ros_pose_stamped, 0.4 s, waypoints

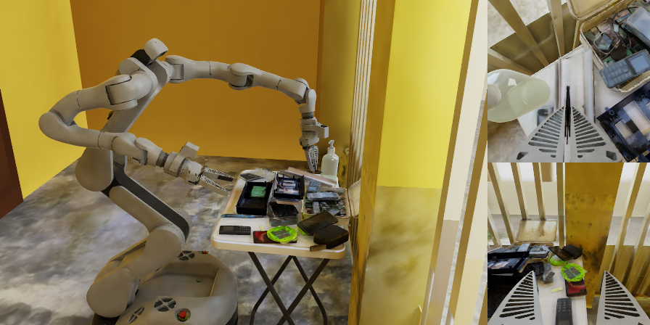R 338 -256 196, 93 1 -38, 1 -100 -1, 119. L 671 272 81, 15 -11 -98, -58 -81 0, 6. Camera 544 -1769 843, -9 93 -34, 100 10 0
right_pose: {position: {x: 0.3376, y: -0.2559, z: 0.1963}, orientation: {x: -0.830, y: -0.001, z: -0.558, w: 0.007}}
right_gripper: {position: 0.1187}
left_pose: {position: {x: 0.6714, y: 0.2717, z: 0.0806}, orientation: {x: 0.948, y: -0.305, z: 0.086, w: 0.028}}
left_gripper: {position: 0.0061}

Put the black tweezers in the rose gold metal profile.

left_pose: {position: {x: 0.6701, y: 0.2708, z: 0.0437}, orientation: {x: 0.947, y: -0.309, z: 0.084, w: 0.026}}
left_gripper: {position: 0.0020}
